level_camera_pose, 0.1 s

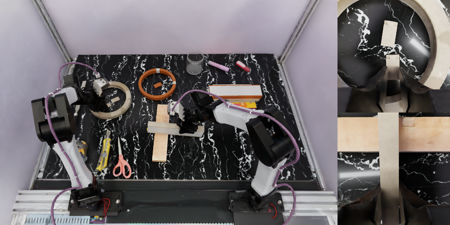R 36 898 465, -71 70 3, 5 1 100, 22. L -322 929 615, 57 69 45, 65 -4 -76, 20. Camera 949, -1 85 52, 100 2 0
R509724366429570503505501600022 L420732404557569545565496424020

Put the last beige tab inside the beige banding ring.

R509725366429570503505501600000 L419731406559565548565498424000
